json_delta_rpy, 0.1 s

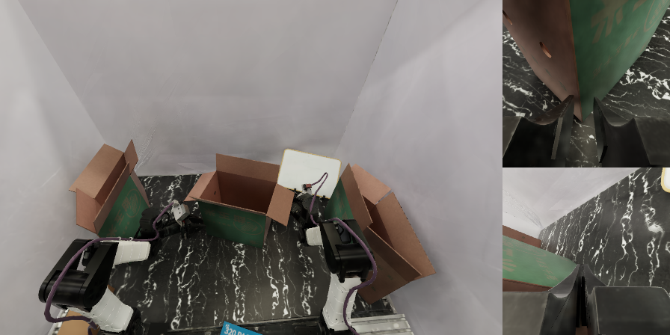R 477 -163 117, 85 51 -10, 27 -60 -76, 0. L 352 141 112, 46 -87 -16, -88 -47 0, 22. Camera -78 -56 867, 71 0 -71, 2 -100 1

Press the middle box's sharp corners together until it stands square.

{"right": {"position": {"x": -0.1, "y": 0.1, "z": -0.8}}, "left": {"position": {"x": -0.3, "y": -0.2, "z": 0.4}}}
